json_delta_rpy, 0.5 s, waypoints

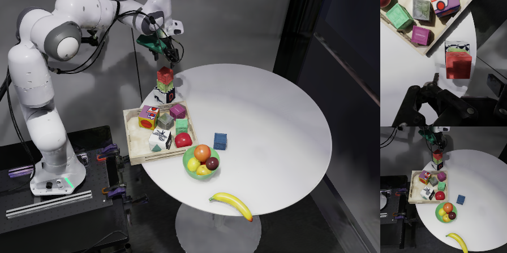R 495 308 228, 0 0 -100, -62 78 0, 84. Camera 282 -898 1222, 17 63 -76, 96 -27 0

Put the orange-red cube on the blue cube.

{"arm": {"position": {"x": 1.0, "y": -2.6, "z": -60.0}, "rotation": {"roll": -0.1, "pitch": 0.1, "yaw": 2.4}}}
